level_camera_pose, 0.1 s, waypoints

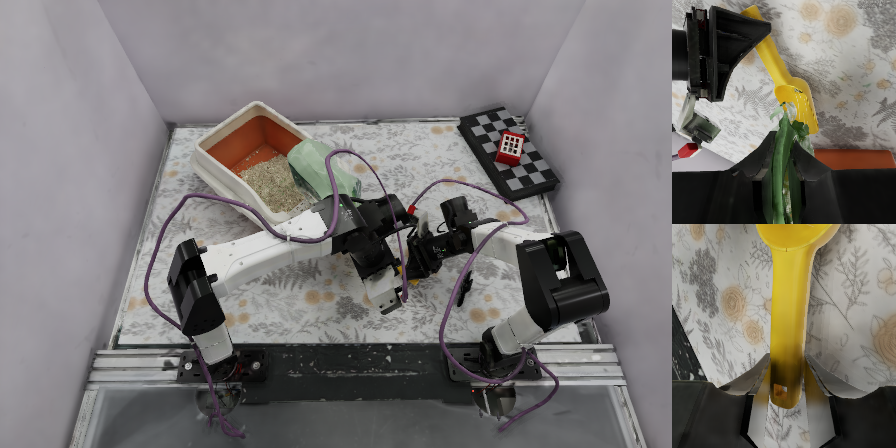R 156 919 405, -75 66 4, 50 52 70, 25. L 69 764 374, 35 94 5, -87 34 -35, 8. Camera 957, -2 86 51, 100 2 0
R539730351425566504550552570025 L517691344535594505413534465008

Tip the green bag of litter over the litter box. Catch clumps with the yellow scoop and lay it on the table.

R539729353425566505550551570000 L518698342529595514411532468000
